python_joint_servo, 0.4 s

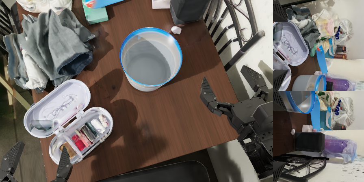R joints 49 -9 -6 -147 -10 17 3, 376 -243 141, 96 11 -27, 11 -99 0, 108. L joints 72 16 18 -142 16 -10 -13, 268 243 138, 93 -27 -26, -29 -96 -4, 102. Camera 159 29 777, 29 -5 -95, -18 -98 0
right.servo_j([0.863, -0.149, -0.108, -2.557, -0.171, 0.293, 0.045])
right.gripper.move(0.108)
left.servo_j([1.256, 0.277, 0.316, -2.475, 0.286, -0.169, -0.223])
left.gripper.move(0.102)

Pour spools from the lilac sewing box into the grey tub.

left.servo_j([1.299, 0.509, 0.525, -2.414, 0.399, -0.183, -0.422])
left.gripper.move(0.082)
